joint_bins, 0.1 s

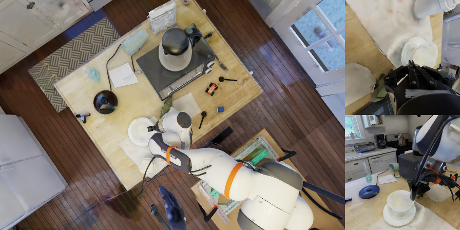R joints 21 17 2 -132 59 159 -7, 530 237 81, 18 42 -89, 38 81 46, 3. Camera 493 142 1126, 3 -3 -100, -62 -78 1

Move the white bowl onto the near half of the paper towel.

128 123 129 122 130 129 126 1
